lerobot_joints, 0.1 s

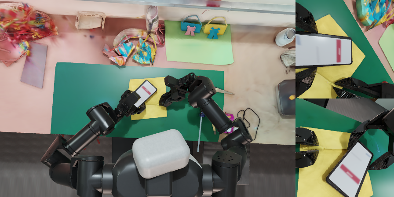R joints -20 -28 43 -93 6 37 81, 281 -40 21, -39 61 -69, 90 8 -43, 9. L joints 2 42 -34 -129 39 60 11, 313 80 27, 40 -41 -82, -71 -71 1, 82. Camera 218 31 1486, 6 0 -100, 0 -100 0
{"right_j1.pos": -20.1, "right_j2.pos": -28.2, "right_j3.pos": 42.6, "right_j4.pos": -92.6, "right_j5.pos": 6.4, "right_j6.pos": 36.7, "right_j7.pos": 81.1, "right_grip.pos": 9, "left_j1.pos": 1.9, "left_j2.pos": 42.2, "left_j3.pos": -34.5, "left_j4.pos": -128.6, "left_j5.pos": 38.6, "left_j6.pos": 60.4, "left_j7.pos": 10.7, "left_grip.pos": 88}

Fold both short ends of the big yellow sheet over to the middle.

{"right_j1.pos": -11.4, "right_j2.pos": -30.3, "right_j3.pos": 36.0, "right_j4.pos": -101.5, "right_j5.pos": 4.1, "right_j6.pos": 43.0, "right_j7.pos": 74.1, "right_grip.pos": 0, "left_j1.pos": 6.9, "left_j2.pos": 43.3, "left_j3.pos": -32.7, "left_j4.pos": -132.7, "left_j5.pos": 37.4, "left_j6.pos": 59.6, "left_j7.pos": 12.6, "left_grip.pos": 44}
